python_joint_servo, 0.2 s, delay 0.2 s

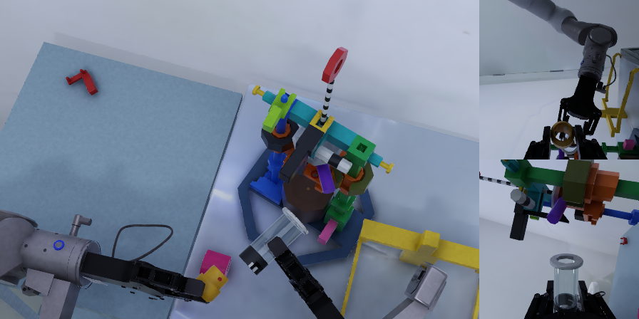R joints 43 52 -96 -107 133 -22 43, 376 7 161, 54 79 29, 30 14 -94, 32. L joints -14 59 45 -97 73 -49 51, 299 82 163, 2 -99 16, 9 -16 -98, 32. Camera 104 -29 1031, 39 12 -91, 29 -96 0
right.servo_j([0.749, 0.913, -1.678, -1.867, 2.323, -0.378, 0.755])
right.gripper.move(0.032)
left.servo_j([-0.242, 1.031, 0.780, -1.686, 1.274, -0.853, 0.895])
left.gripper.move(0.032)

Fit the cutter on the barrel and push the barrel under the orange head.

right.servo_j([0.690, 0.900, -1.623, -1.878, 2.330, -0.368, 0.732])
right.gripper.move(0.000)
left.servo_j([-0.346, 0.928, 0.823, -1.597, 1.309, -0.952, 0.861])
left.gripper.move(0.000)
